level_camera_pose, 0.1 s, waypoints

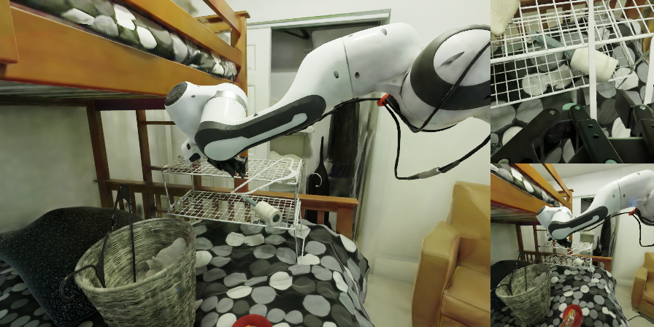R -26 199 751, 37 69 62, 87 -2 -50, 36. Camera 590, 0 22 98, 100 0 0
R494550438537569562587498450036

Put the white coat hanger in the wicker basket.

R492551438538570561586498449036
